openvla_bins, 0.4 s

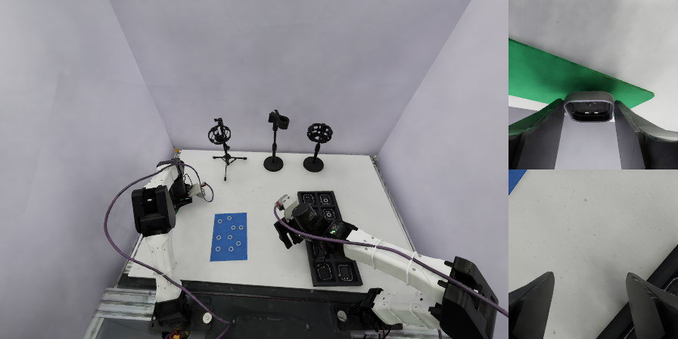R 123 227 748, -42 8 90, 77 -49 40, 63. L -374 168 943, -11 70 70, 35 69 -63, 44. Camera 832, -3 -66 -75

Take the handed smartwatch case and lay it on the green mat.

128 128 128 128 128 128 185 128 128 128 127 128 128 0
